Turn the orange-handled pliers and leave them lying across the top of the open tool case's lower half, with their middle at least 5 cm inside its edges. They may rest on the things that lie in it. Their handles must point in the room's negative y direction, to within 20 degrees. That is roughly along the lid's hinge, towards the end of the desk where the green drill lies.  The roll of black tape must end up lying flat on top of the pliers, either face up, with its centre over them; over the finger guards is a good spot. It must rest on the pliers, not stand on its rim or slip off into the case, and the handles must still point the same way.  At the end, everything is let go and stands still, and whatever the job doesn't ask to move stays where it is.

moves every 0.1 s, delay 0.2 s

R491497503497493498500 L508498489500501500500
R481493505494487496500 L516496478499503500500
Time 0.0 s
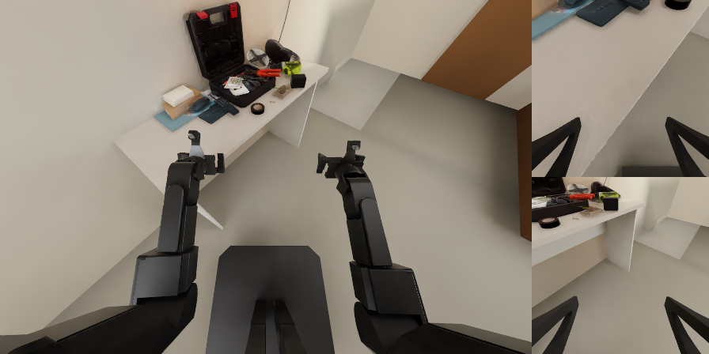C560 R561610338499535594600499502099e574608218 L445614336500565576600501499100e435608226

R479485510495484495500 L522494469500503500500
R477480511496483495500 L527494468500504500500
R476482510496483495500 L528493469500504499500
R477484509495483495500 L525492470500504499500
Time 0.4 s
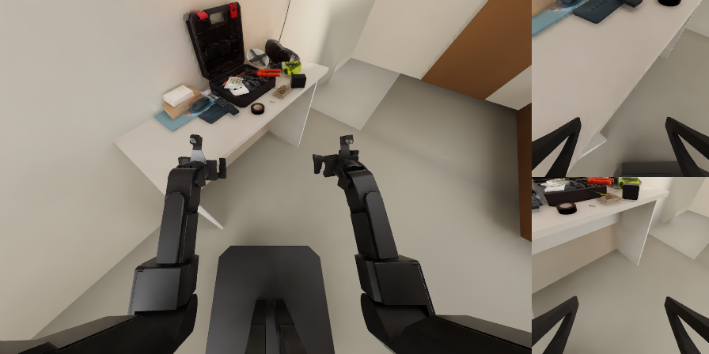C560 R555610340485545588598496519099e579607224 L450613329502565576600502497100e436608220

R477485509495483495500 L525492469499504499500
R478487510495483494500 L524492469500504499500
R478489509494483494500 L526492469500504499500
R479493509493484495500 L525493468499503500500
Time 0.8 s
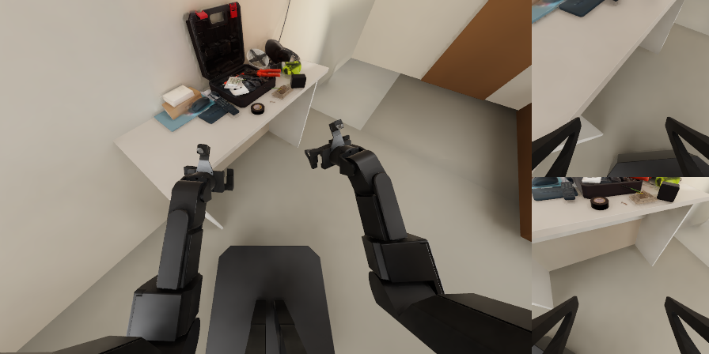C560 R545603342467554578590493544099e586604236 L458611319505566575600501492100e440608211

R480495510492485495500 L526492469500504498500
R480496510492484494500 L525491469500504498500e504494475
R480495510493484494500 L523492468499503499500e502493475
R482496510492485494500 L525491469500504499500
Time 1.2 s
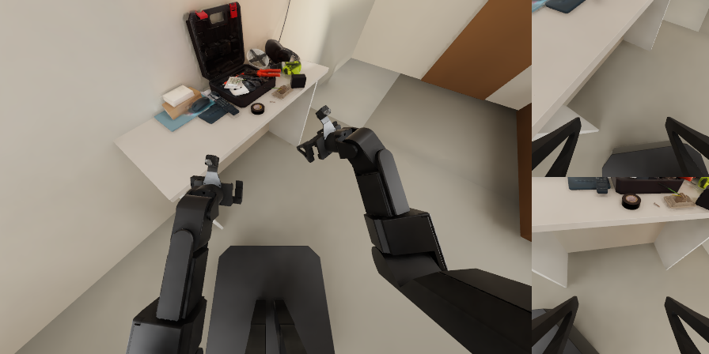C560 R535598345453563562576493565099e590599251 L467609308509566574599501487100e443607202

R490501507494491497500 L515494480
R491501508495493497500 L514495482500502499500
R489502504494491497500 L514494482500502500500
R487500507495490496500e508478528 L518495478499502498500e499494485
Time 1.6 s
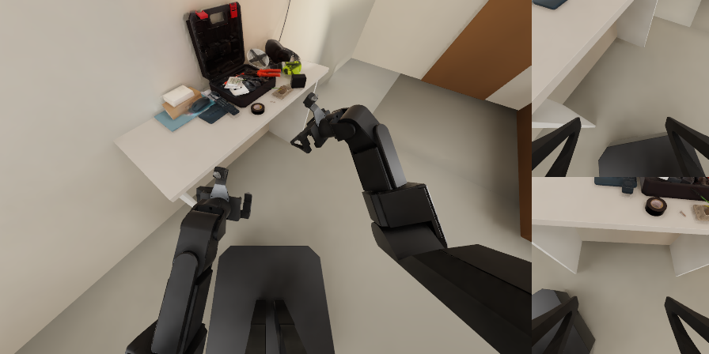C560 R528595347447570547562494578099e591592264 L473607299512567574599501483100e444604194

R493498507497495498500e511481520 L511496486e494497493
R498504504497496496500 L509496489500503500500
R498506502496496498500 L504498489
R494505502496495498500 L505498487
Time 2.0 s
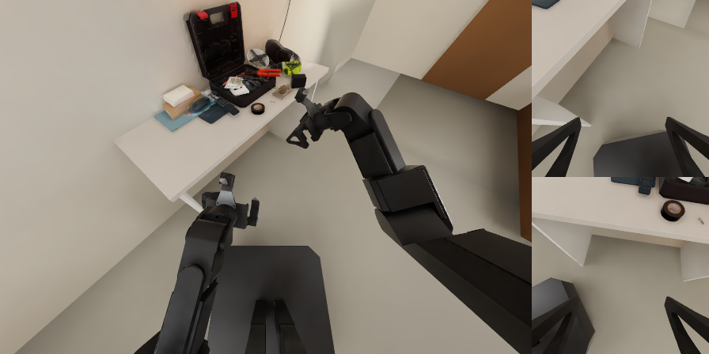C560 R523593349444574538552496585099e593586273 L479605294514567573598499482100e445603190

R494500504497496498500e508483516 L505499488
R494501503497497499500e510481515 L505497490e493497495
R500504503498497497500 L505498490499502500500e491498497
R501504504497498497500 L506497490500503501500
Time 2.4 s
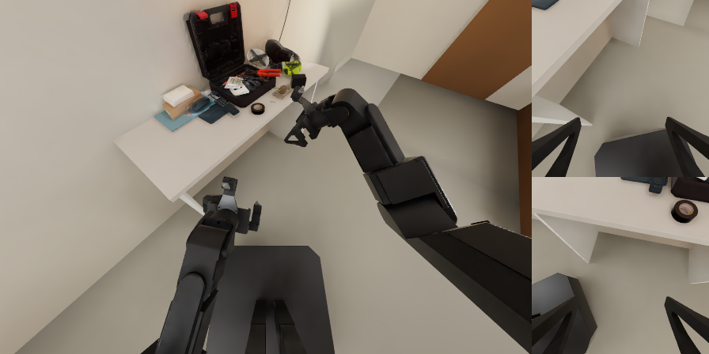C560 R520592349443576531546498589099e594583277 L480605291514567573598500481100e445602188

R497504503497497498500 L502498491
R497502503e505489508 L503500492
R499504501e506492505 L501499495
R503505500 L500499496e494499499
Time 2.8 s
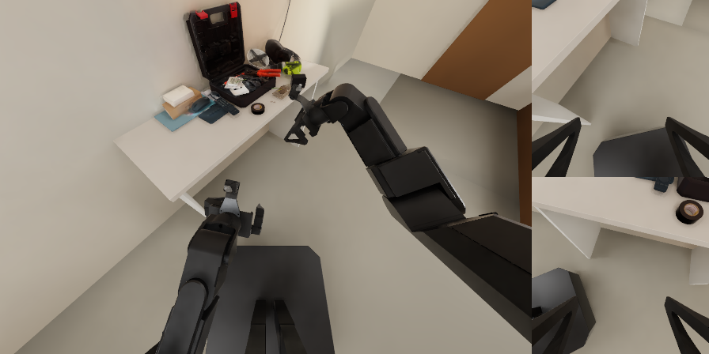C560 R520592350444578527542499591099e595579280 L482605289515567573598500480100e444602187

R504504501 L500499496
R502504501 L500499496
R501504501 L499499497
R502503501 L499499497
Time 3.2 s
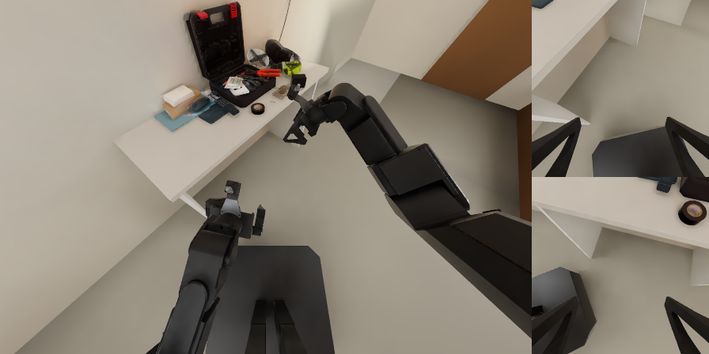C560 R519592350444578526542499591099e596577281 L482604288516567573598500479100e444601187

R502501501 L500501498
hold
hold
B505498502
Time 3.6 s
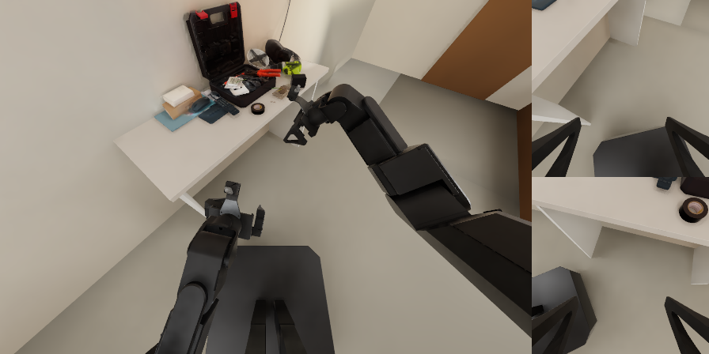C560 R520593350444579526542500591099e596577281 L482604288516567573598500479100e443601187

B509496503
B514495504
B517493504
B519492505
B519492505
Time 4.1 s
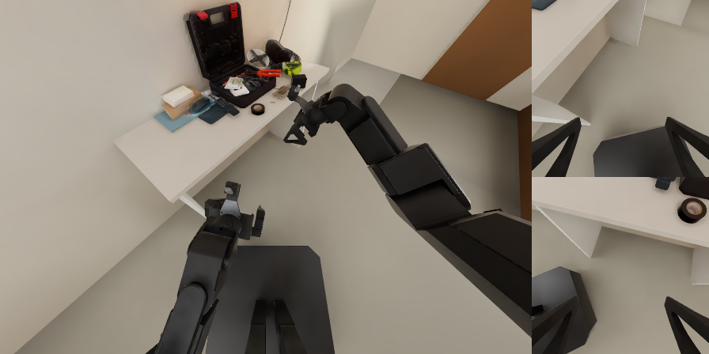C560 R520593350444579526542500591099e596577281 L482604288516567573598500479100e443601187

B519492505
B519492505
B519492506
B519492506
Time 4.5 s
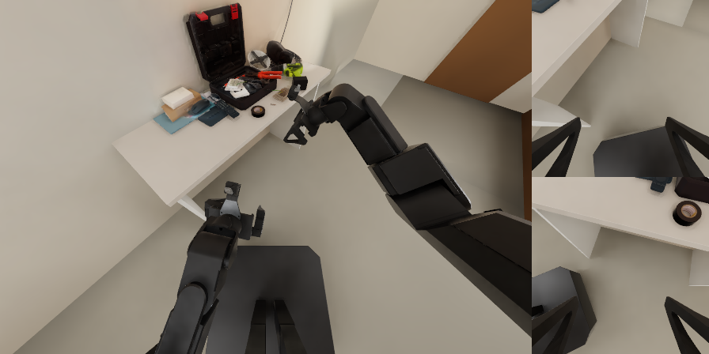C560 R520593350444579526542500591099e596577281 L482604288516567573598500479100e443601187

B519491505
B519491505
B519491505
B519492505
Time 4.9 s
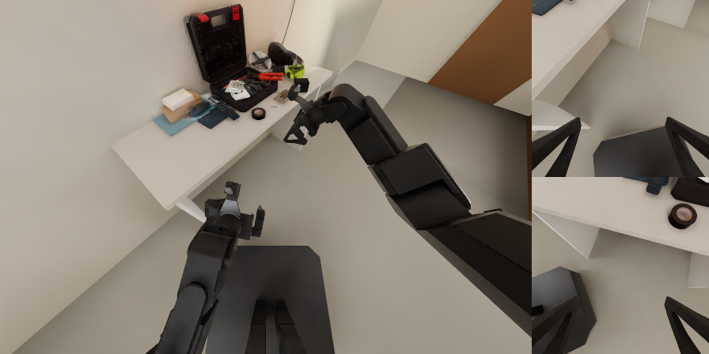C560 R520593350444579526542500591099e596577281 L482604288516567573598500479100e443601187

B519492505
B519492505
B518492505
B518492505
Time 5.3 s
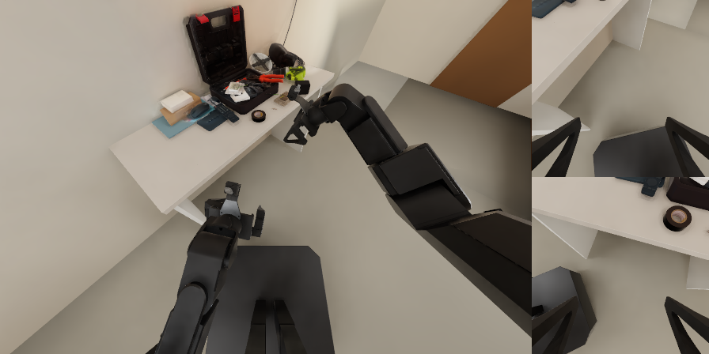C560 R520593350444579526542500591099e596577281 L482604288516567573598500479100e443601187

B518492505
B519492505
B519492506
B519492506
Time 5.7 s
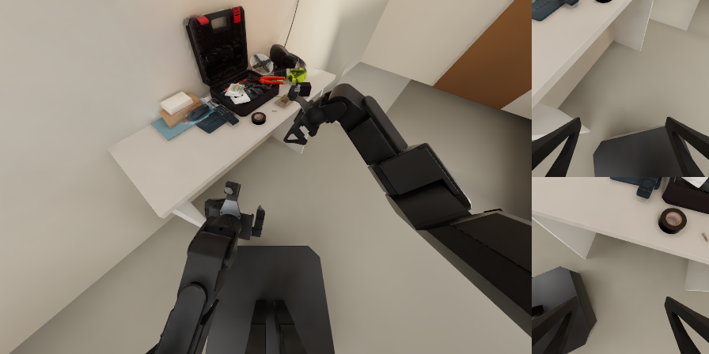C560 R520593350444579526542500591099e596577281 L482604288516567573598500479100e443601187

B519491505
B519491505
B519491505
B519492505
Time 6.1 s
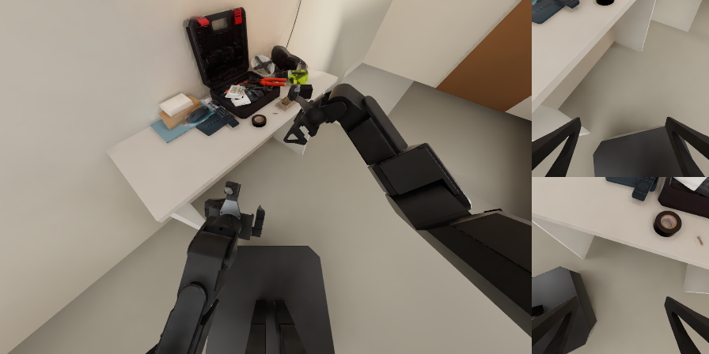C560 R520593350444579526542500591099e596577281 L482604288516567573598500479100e443601187

B519492505
B519492506
B518492505
B518492505
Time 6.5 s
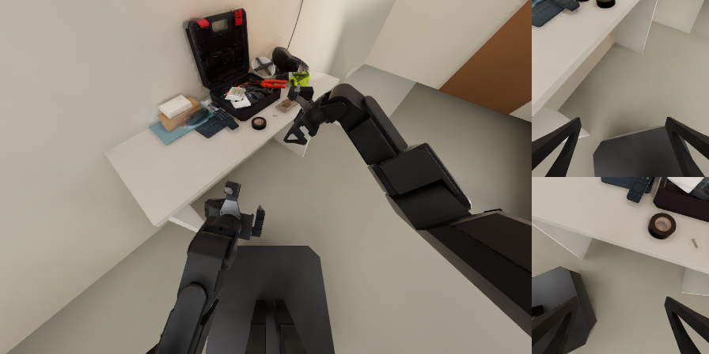C560 R520593350444579526542500591099e596577281 L482604288516567573598500479100e443601187

B518492505
B519492505
B519492505
B519491505
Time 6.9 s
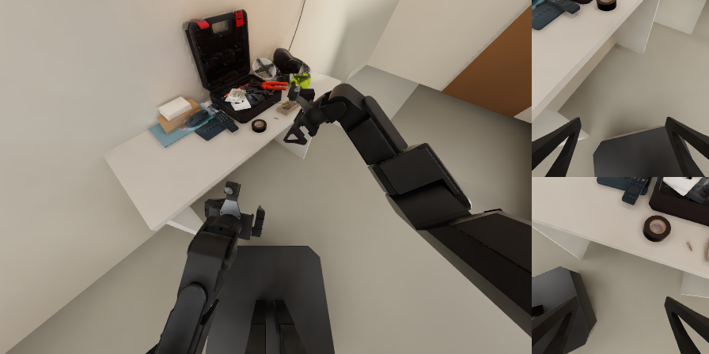C560 R520593350444579526542500591099e596577281 L482604288516567573598500479100e443601187

B519491506
B519491506
B519492505
B519492505
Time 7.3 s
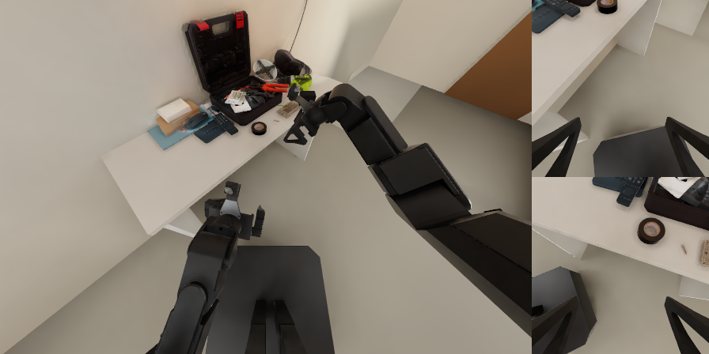C560 R520593350444579526542500591099e596577281 L482604288515567573598500479100e443601187

B519492505
B519492505
B518492505
B518492505
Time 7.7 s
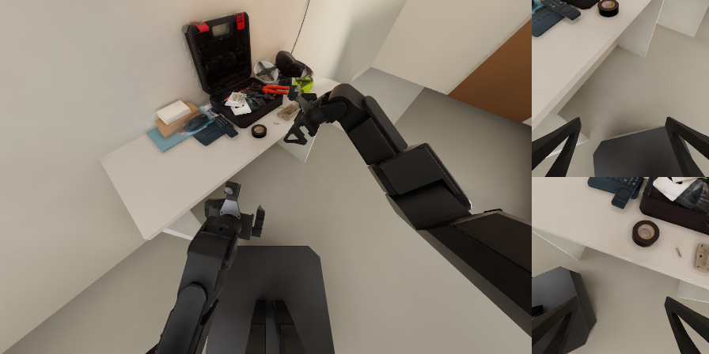C560 R520593350444579526542500591099e596577281 L482604288515567573598500479100e443601187

B518492505
B519492506
B519491506
B519491505
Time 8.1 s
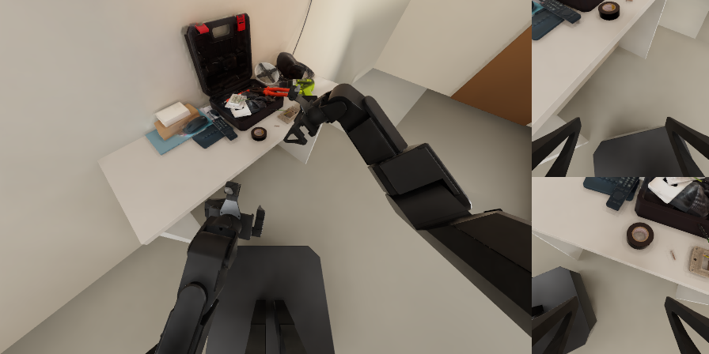C560 R520593350444579526542500591099e596577281 L482604288515567573598500479100e443601187

B519491505
B519492505
B519492505
B519492505
